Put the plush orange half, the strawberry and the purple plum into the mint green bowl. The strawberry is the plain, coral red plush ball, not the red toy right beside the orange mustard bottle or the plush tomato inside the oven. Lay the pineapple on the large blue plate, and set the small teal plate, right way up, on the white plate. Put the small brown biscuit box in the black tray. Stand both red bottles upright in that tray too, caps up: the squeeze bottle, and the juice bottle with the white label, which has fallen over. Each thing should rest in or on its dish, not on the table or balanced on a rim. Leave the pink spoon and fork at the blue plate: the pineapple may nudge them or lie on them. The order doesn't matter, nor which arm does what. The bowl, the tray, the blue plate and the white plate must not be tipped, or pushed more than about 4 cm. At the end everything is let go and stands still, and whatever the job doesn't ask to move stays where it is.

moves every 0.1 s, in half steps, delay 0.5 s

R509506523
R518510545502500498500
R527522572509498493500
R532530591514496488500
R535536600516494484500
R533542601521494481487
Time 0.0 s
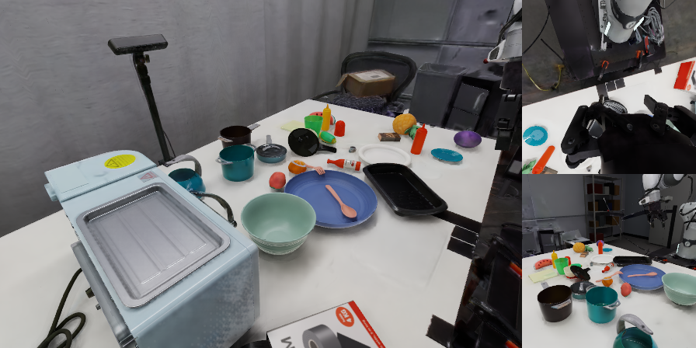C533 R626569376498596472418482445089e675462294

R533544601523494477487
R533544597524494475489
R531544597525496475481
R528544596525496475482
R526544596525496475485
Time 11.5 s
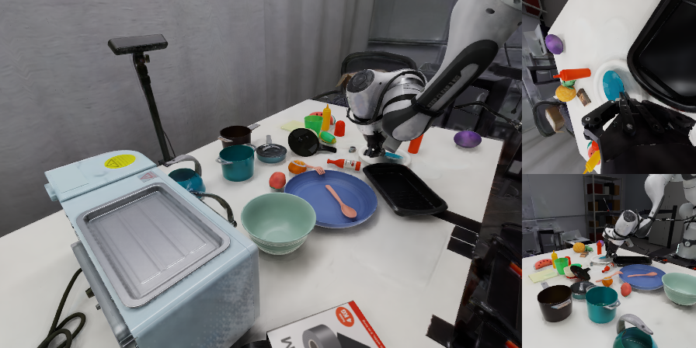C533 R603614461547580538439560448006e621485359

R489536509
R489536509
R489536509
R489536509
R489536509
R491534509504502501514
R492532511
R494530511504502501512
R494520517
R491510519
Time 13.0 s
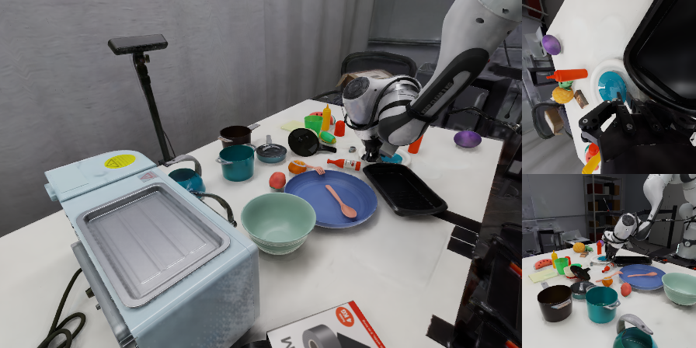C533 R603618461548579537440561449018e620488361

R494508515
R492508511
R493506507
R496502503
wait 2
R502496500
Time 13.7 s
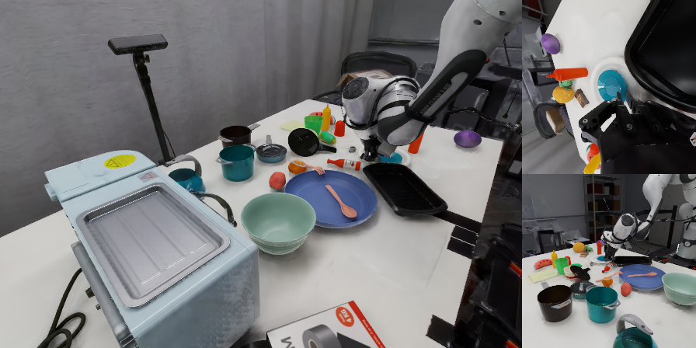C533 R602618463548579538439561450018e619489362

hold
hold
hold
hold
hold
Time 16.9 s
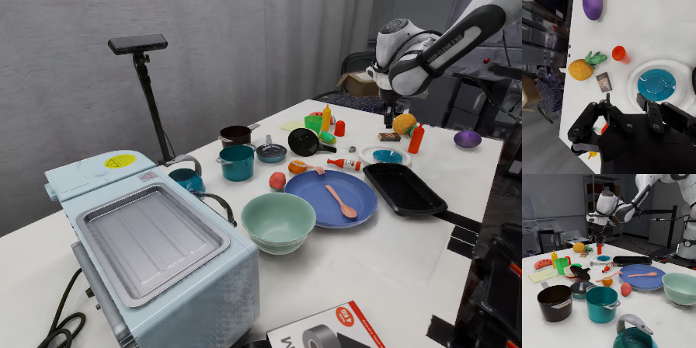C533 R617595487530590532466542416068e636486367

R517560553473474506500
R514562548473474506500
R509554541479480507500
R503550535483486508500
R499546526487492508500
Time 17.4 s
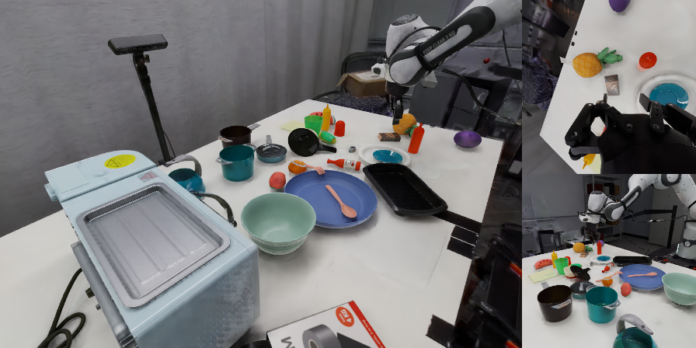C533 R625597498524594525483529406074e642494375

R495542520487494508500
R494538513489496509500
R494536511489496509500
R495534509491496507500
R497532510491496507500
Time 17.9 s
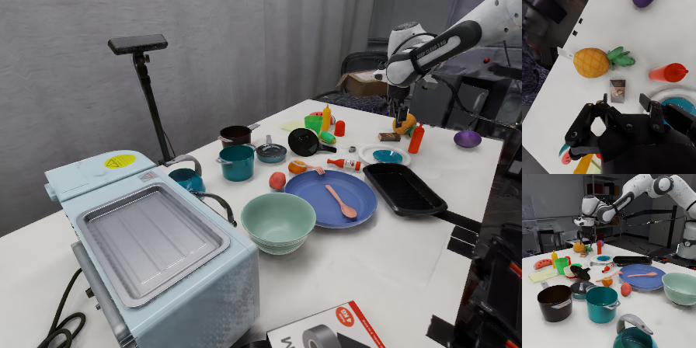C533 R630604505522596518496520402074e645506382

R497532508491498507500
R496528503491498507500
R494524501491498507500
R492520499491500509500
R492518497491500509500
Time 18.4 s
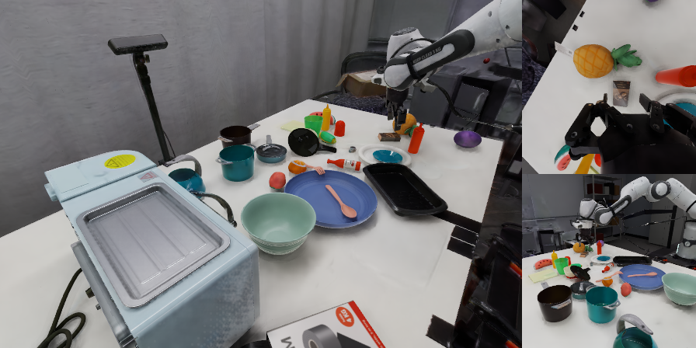C533 R631609508521596517499518402074e645512385

R492516497491500507500
R493516495491500507500
R492514499493500505500
R496510501
R498506502
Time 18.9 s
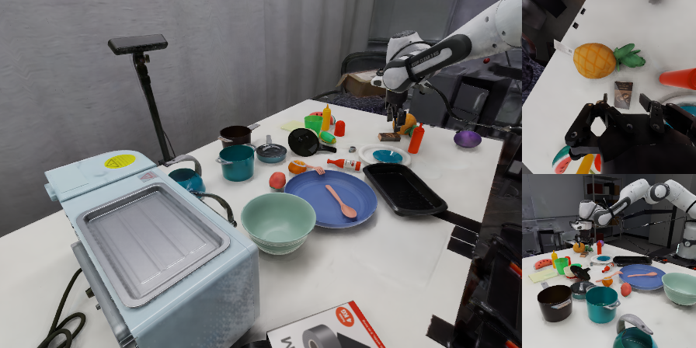C533 R631610509521596517500517401074e645515386

hold
hold
R500496498
R500496498
R501498496
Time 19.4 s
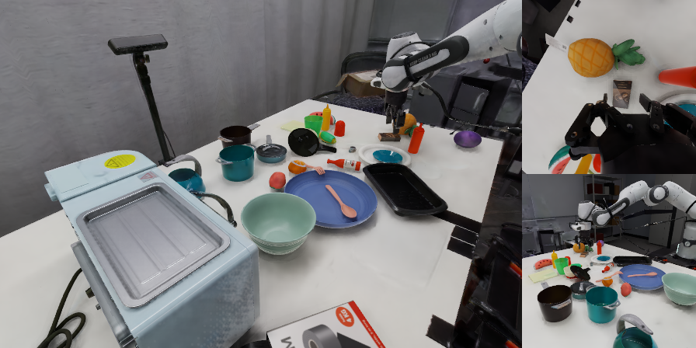C533 R630613508518598513499513401074e645518387

hold
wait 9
R500496498
R500496500
R500496500
hold
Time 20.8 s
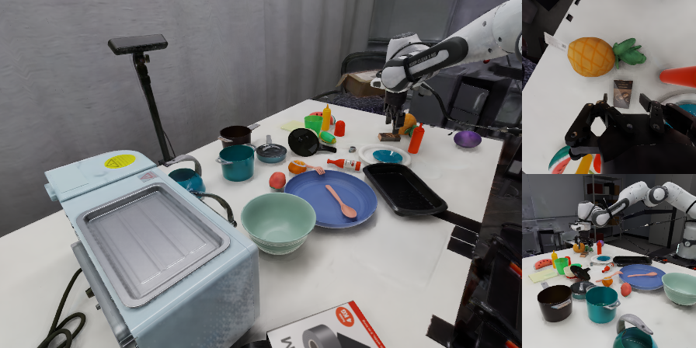C533 R630613509518598513499513401074e645519387

hold
hold
hold
hold
R496516503502498500500
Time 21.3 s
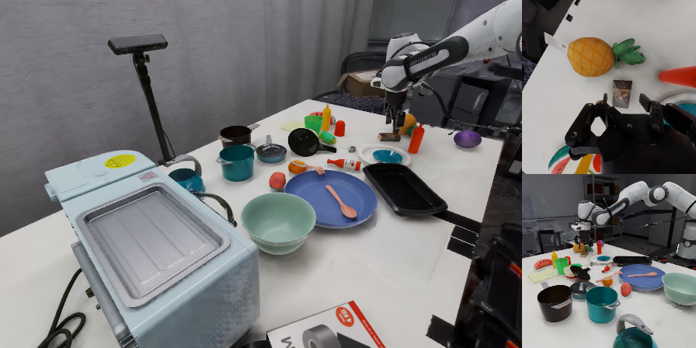C533 R630612508518598513499513401074e645518387

R489534507
R491546509
R492556515
R497556520
R503554525
R503538527506498501494
R500524528506498501494
R498512528506498501489
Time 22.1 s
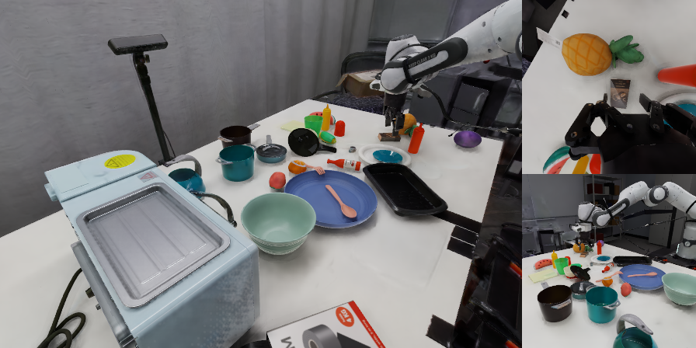C533 R629615507518598511500511401074e645519387

R498506528506498501493
R497504526506498501488
R497506524506498501493
R497508522506498501460
R497508522506498501460
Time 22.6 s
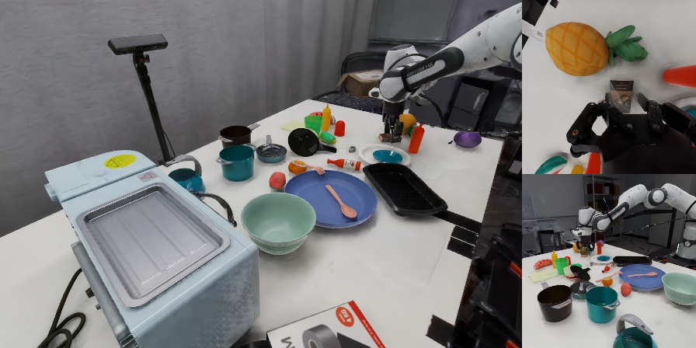C533 R630621506518598511500511401067e645522388

R497508522506498501460
R497508522504498501460
R497492520504498501460
R498478516504498501460
R499454510
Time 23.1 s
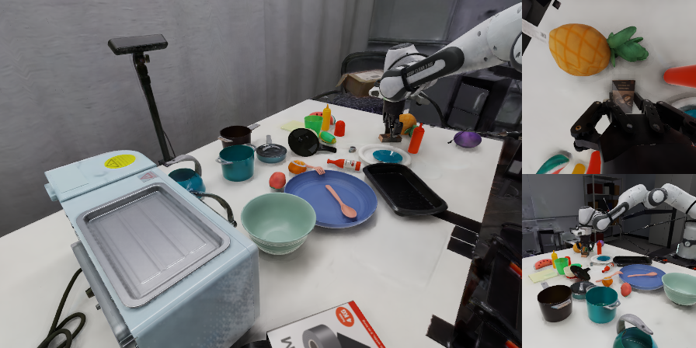C533 R630621507517598511500511401049e645522388

R499432506
R500442498
R501456492
R502476484494500499490
R503488480492500499490
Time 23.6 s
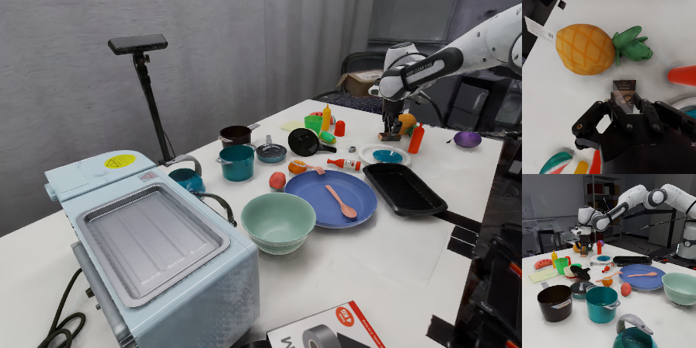C533 R629620509517598513500514401046e645523388

R503494478492500499490
R501492478492500499490
R500492482494500499490
R500490486
R501494490
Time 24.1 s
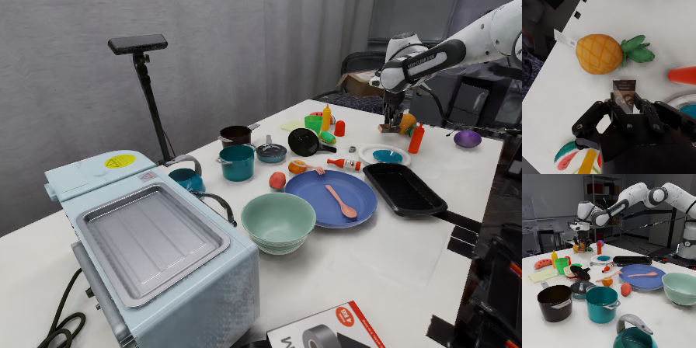C533 R629613512517597517501517401046e645521387

R501498492
R503500496
hold
hold
hold
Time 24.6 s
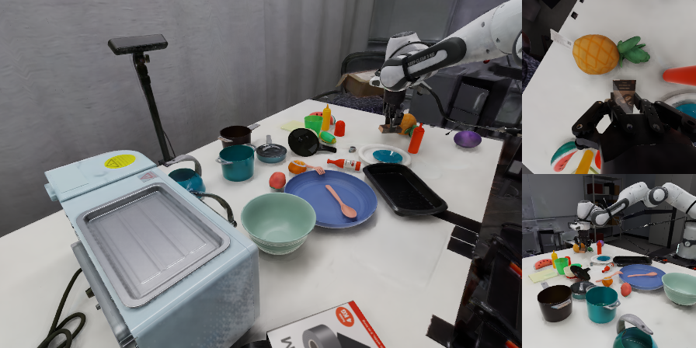C533 R629612510517598514501514401046e645520387

hold
hold
hold
R489486476500504500490
R480474451500508500490
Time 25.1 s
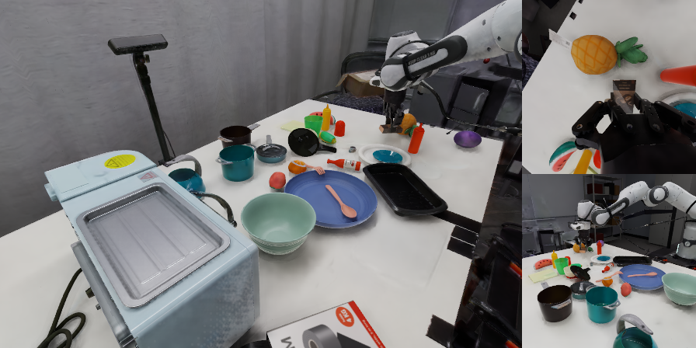C533 R629612509517598513501513401046e645518387

R478472451500508500490
R470466436502516502490
R466468425502524502490
R465470415502530502490
R464472408502536502490
R464472406502540502490
R469476417504536503490
R469476417504538501490
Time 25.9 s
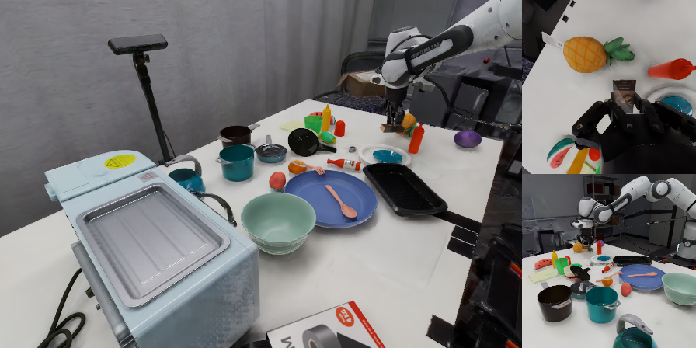C533 R627608502518598510497511401046e644510384

R467476417504540501490
R468478425504536501490
R466478421504536503490
R467476417504538503490
R470478423504536503490
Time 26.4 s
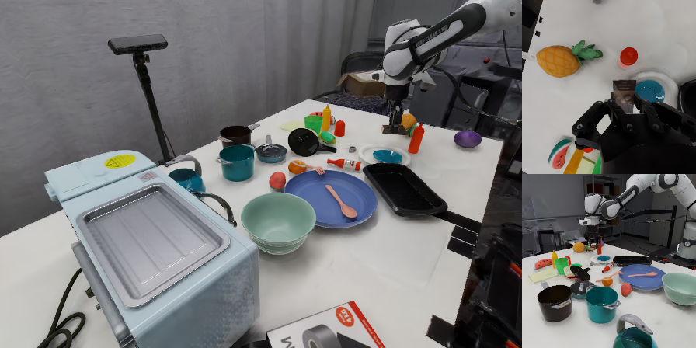C533 R621603486518598504476508403046e643496376

R472480422504538501490
R471484417504540501490
R474488424504536501490
R476498420504536501490
R479508418504538503490
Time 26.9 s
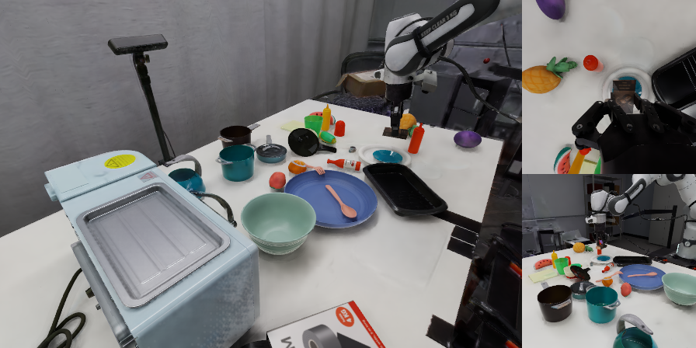C533 R616599471517598498454506412046e641486368

R479512427504536503490
R478518426506536503490
R476520426506538503490
R477520432506534501490
R475520430506536501490
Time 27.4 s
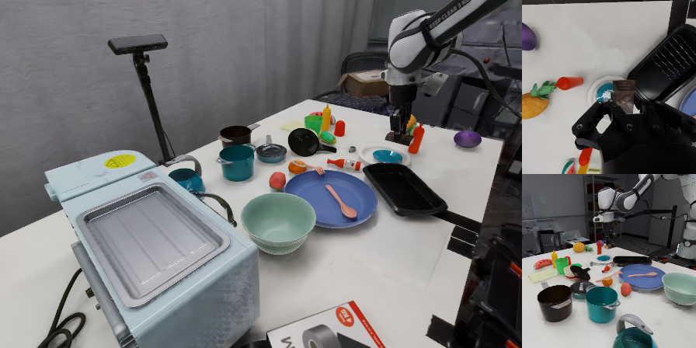C533 R612598455516598492434504425046e641478360

R471522428506538501490
R472518436506534503490
R471520432506536503490
R471520430506538503490
R472518438506534501490
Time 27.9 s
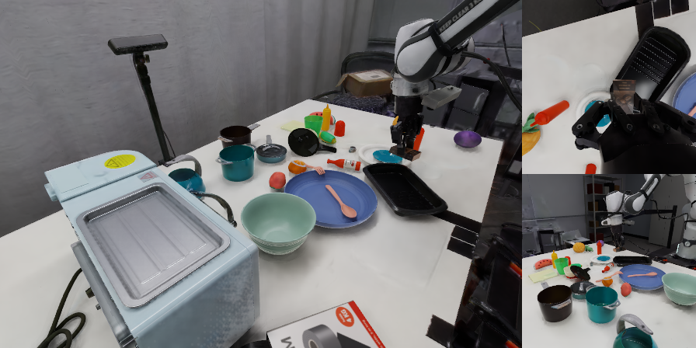C533 R610602438512598486419502442046e641473354

R472520436506532501490
R471522434506528501490
R468522435506526501490
R472516450508520501490
R472518464508514501490
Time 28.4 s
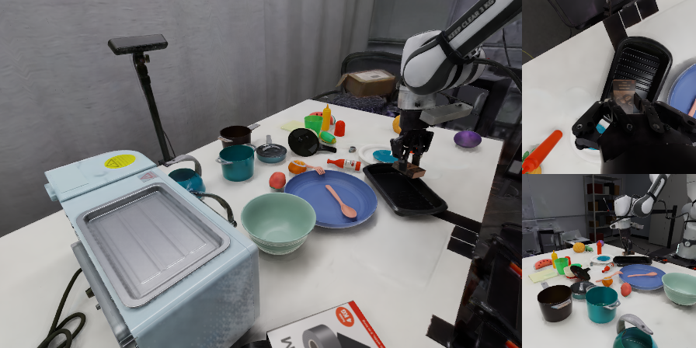C533 R608608423508598482407500463046e641470348

R473518474508508501490
R474518482508506501490
R474516486508504503490
R473512494508502503490
R473510503508500503490
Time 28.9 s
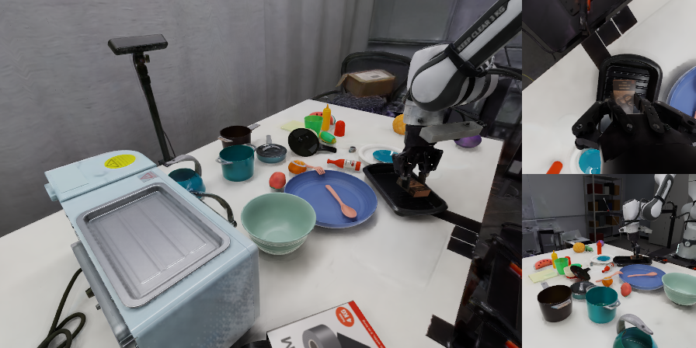C533 R605613409505598480402500478046e640468344

R473510508506500501490
R472514512506500501490
R472518514506500501490
R472518516506500501490
R472518516506500501490
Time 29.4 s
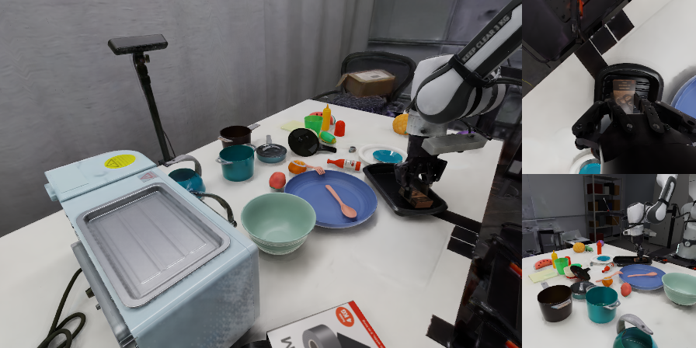C533 R605617403504598480402500482046e640467343

R471516518
R471514518
R471512518
R471512518506498501515
R471510518506498501515
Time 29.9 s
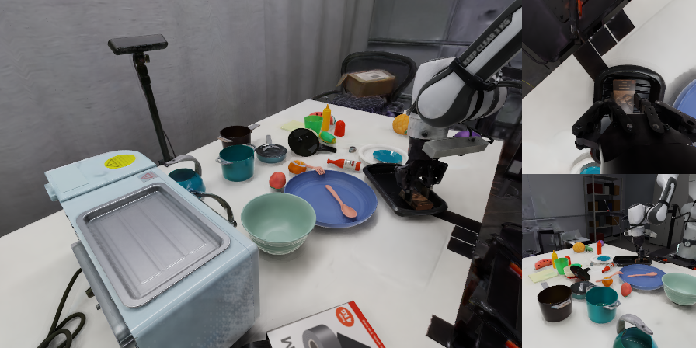C533 R605618402504598480402500482046e640468343

R476510517504498501515
R482506514502500500510
R490504513
R499502510
R503500506
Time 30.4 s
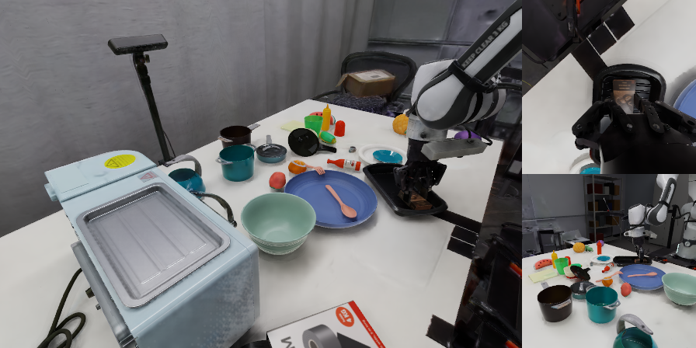C533 R604619403503598482402500482048e639468344

R504498503
R504498501
R504498499
R504498499
R504498499
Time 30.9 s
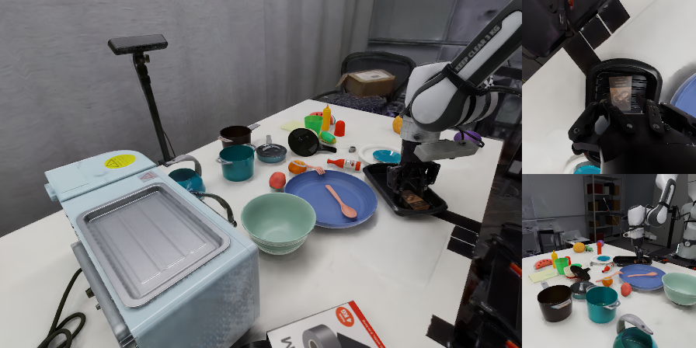C533 R601621405503598483402500482061e638469346

R504498499
R504498499
R504498497
R503498496
R501498496
R501498496
R501498496
R501498496
R501498496
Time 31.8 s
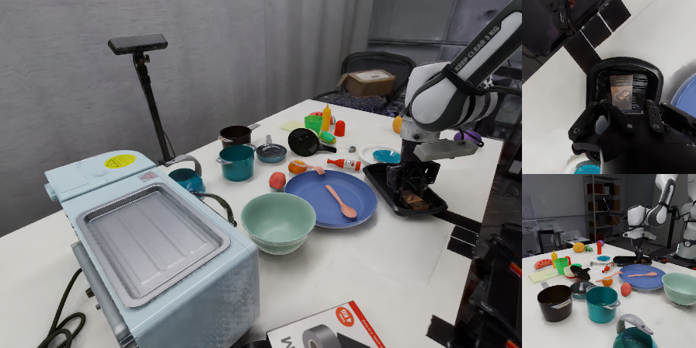C533 R602621405503598483402500482061e638469346

R501498496
R501498496
R503498496
R502498498
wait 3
R501472504
R503446508
R520436529498496498500
R536436549498492498500
R550444565497488496500
R543464554496490497500
R545474558493484493500
R546476561489478490500
R547476569487472488500
R550478579485470488505
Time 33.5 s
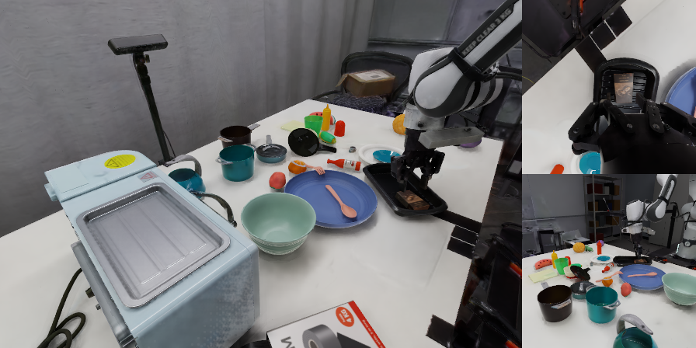C533 R605613408505598482402501481061e641467342

R553484586484468486505
R549490583484470486500
R549494585482468485505
R549494587482468485505
R545496585483470488500
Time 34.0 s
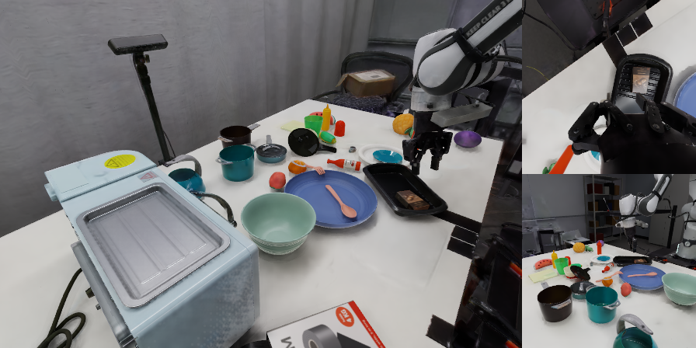C533 R615604417513597479405506469061e643467343

R547494585483468488506
R549494587482468485506
R547494583484468486505
R547496587482468485506
R551496587482468485506
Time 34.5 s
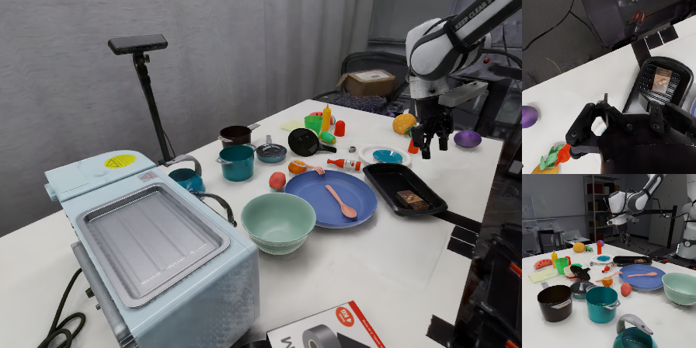C533 R627598429527593474413511451071e642471350

R547500585483468488505
R549504587483468488505
R553508588482468485506
R549510583482468485500
R551518585482468485500
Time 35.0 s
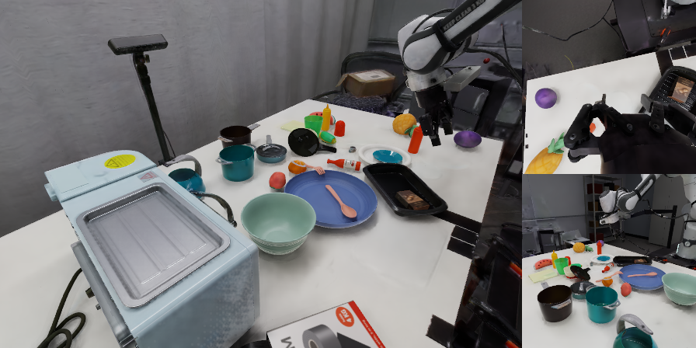C533 R638593441541587473426514435081e641476358

R553524588482466485500
R551528584484468486500
R553534584484468486500
R555536584482468485500
R552538582482468485500
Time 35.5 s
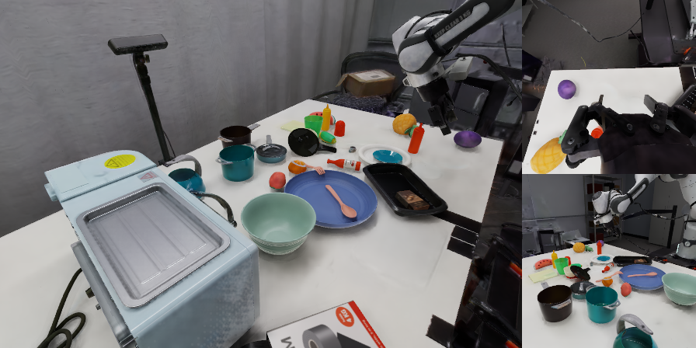C533 R650589453554580474441514420089e640483365

R551540584482468485500
R553542584482466485500
R550542581484468486500
R551544585485468488500
R547548585489472490500
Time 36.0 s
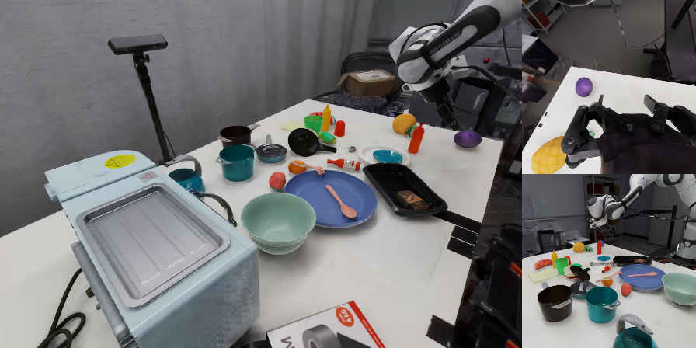C533 R663591465566572479459511410089e639491372

R542548582491474493500
R534546577493476495500
R518542563494480497500
R511540556496484499500
R507540551498486500500
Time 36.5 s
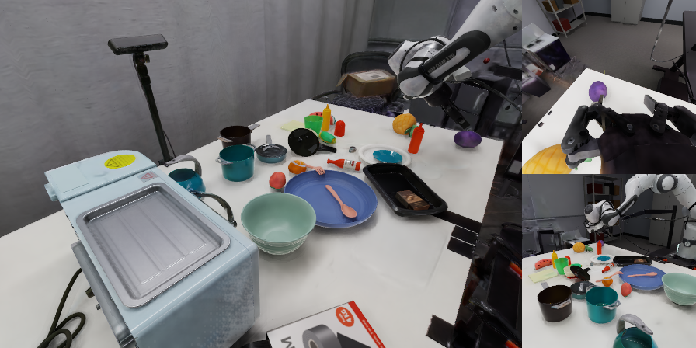C533 R676593475576563483475504403089e639500378

R508538549500488500500
R506540545500488500500
R504540543500490502500
R503538541500490502500
R503538541500490502500
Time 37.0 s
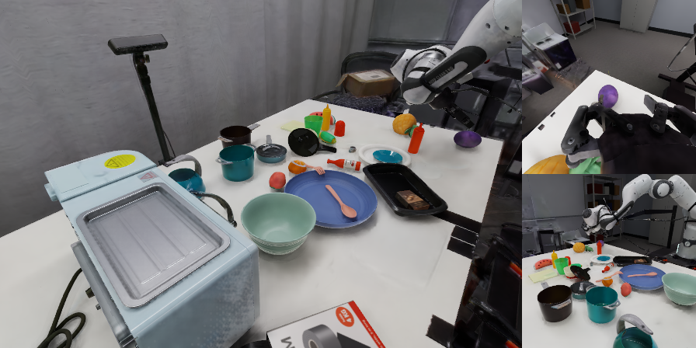C533 R683596482579560487483501401089e641507382

R503538541500490502500
R497536538500490502500
R493534535500490502500
R490534531500490502500
R488532529500490502500
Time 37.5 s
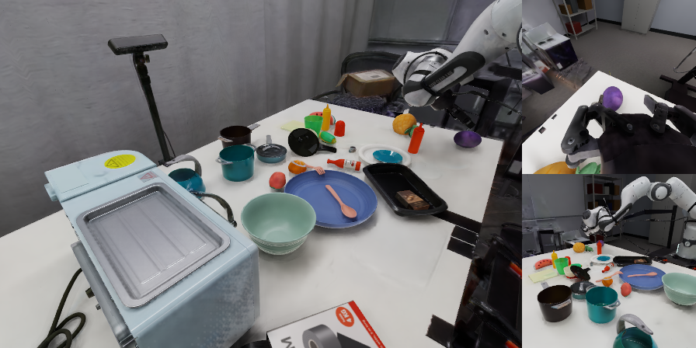C533 R687598485580559487484500401089e642511384

R488530527500490502500
R488530527500490502500
R489526523500492500500
R492518515
R493510509
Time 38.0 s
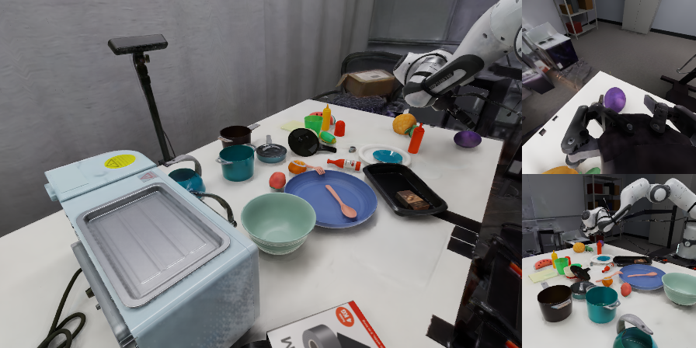C533 R688599487580559487484500401089e643513385

R494500503
R496496499
R499494496
R501496494
R501500492
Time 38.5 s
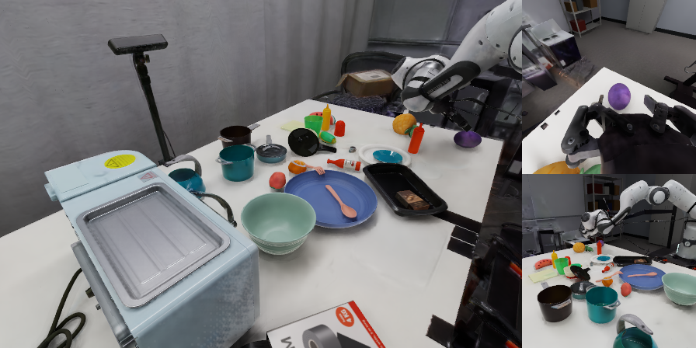C533 R687603490580559491489500401089e642516386

R499500492
R499500494
R499500494
R499498494
R501498494
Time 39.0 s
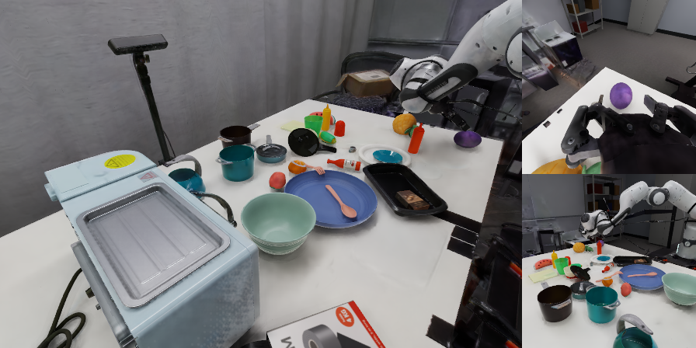C533 R687602491581559492490500401089e641517386

R501498494
R501498494
R501498494
R501498494
R501498496
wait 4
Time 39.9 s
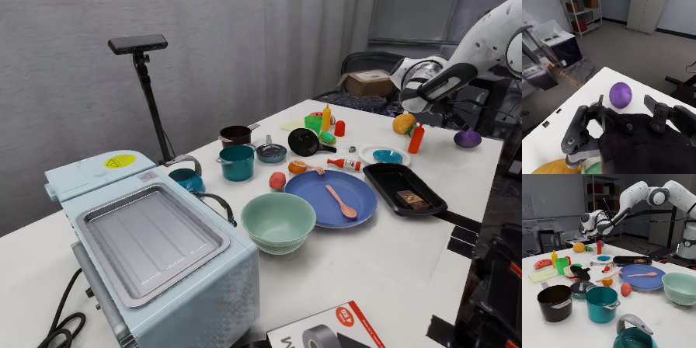C533 R687603491580559491489500401089e642517386

hold
R506522499500498500500
R517544496500496500500
R529558496
R540564499502494500500
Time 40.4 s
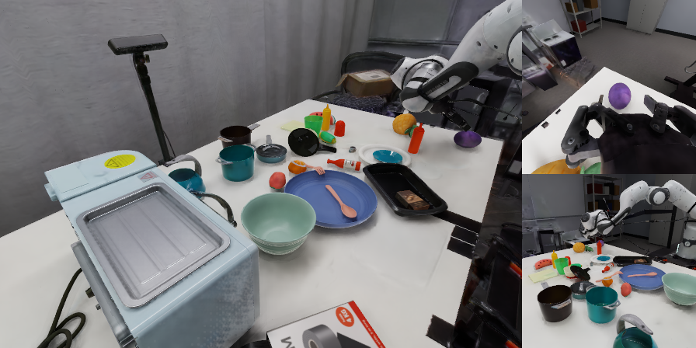C533 R687602490580559491489500401089e642517386

R548558504504496499500
R551550509506496497500
R547540512506498497500
R541534513507498495500
R528526516507498495495
R518518518507496495495
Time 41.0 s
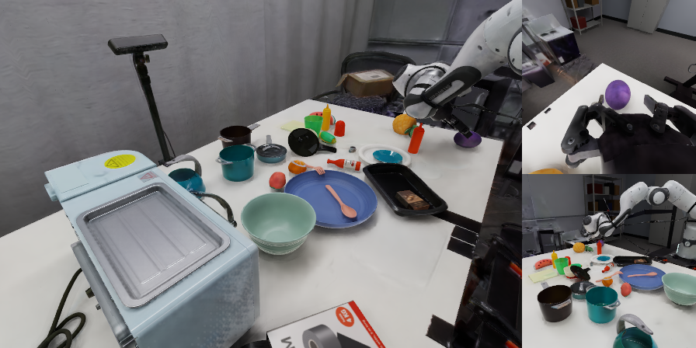C533 R690609488579560491490497401089e643517386

R510512519507496495491
R505506521507496495495
R506504519507498495460
R506504519507498495460
R506504519507498495460
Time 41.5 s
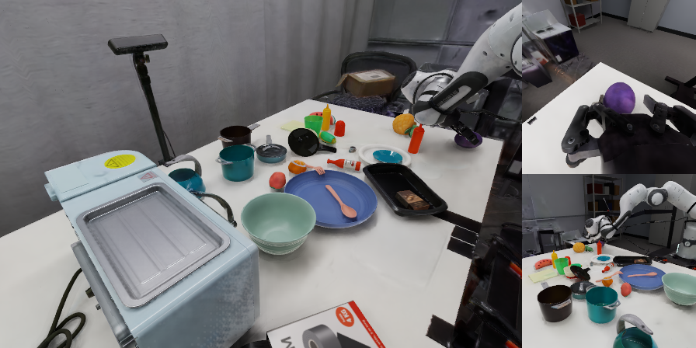C533 R696615486579561490490497401086e645518387

R506504519507498495460
R502492518507498495460
R500480516505498495460
R492458513504498497460
R487440510
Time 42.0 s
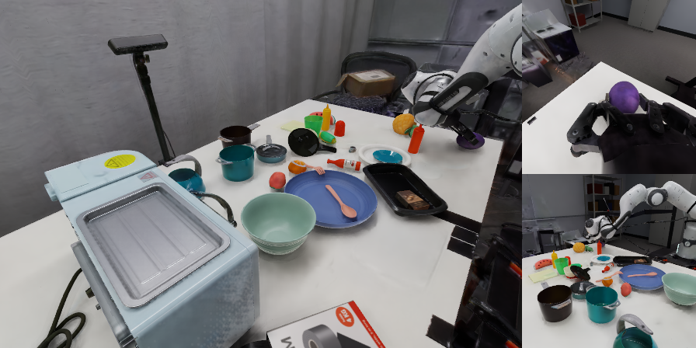C533 R697615487579561491491497400063e645518387

R489444507
R492458499
R497476492
R500488486495500495490
R502492486495500495490
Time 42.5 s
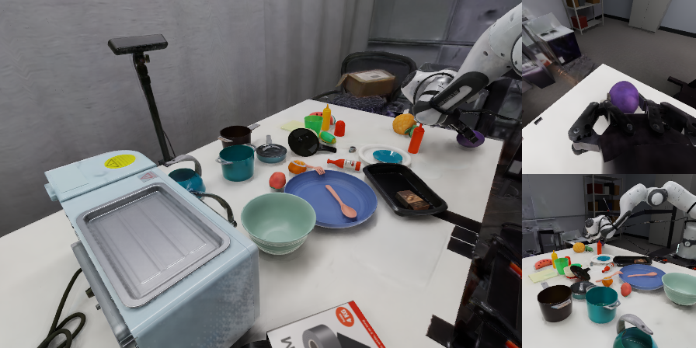C533 R696613488579560493491499400061e645517387

R502492486495500495490
R499490490
R499490492
R501490496
R502492498
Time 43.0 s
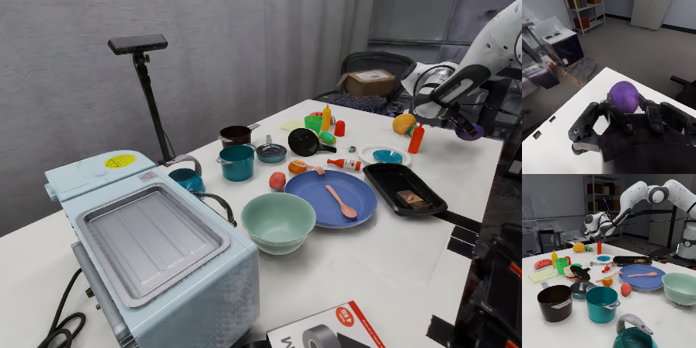C533 R695608490579561495492502400061e645515386

R502496498
hold
hold
hold
hold
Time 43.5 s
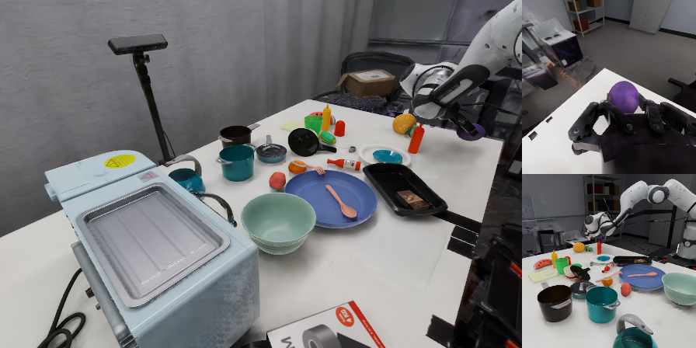C533 R695607489580559493492500400061e644514386

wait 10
R476480513
R451458522
R412436523
R383422517
R379430502499504504490
R390442489499506506490
